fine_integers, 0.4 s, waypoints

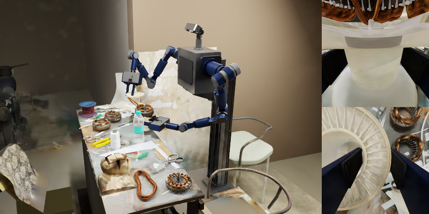R 403 -333 225, 26 26 -93, 71 -70 0, 39. L 356 -117 87, 67 -74 0, -74 -67 0, 75. Camera 896 1742 897, -32 -88 -34, -94 34 0
40314,-33254,22465,-27218,-11357,-5154,3924,35606,-11692,8666,17310,-7671,17215,7460

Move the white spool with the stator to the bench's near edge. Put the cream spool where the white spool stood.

40301,-33172,22468,-27199,-11352,-5156,0,35675,-11814,5262,17918,-8029,16732,3345
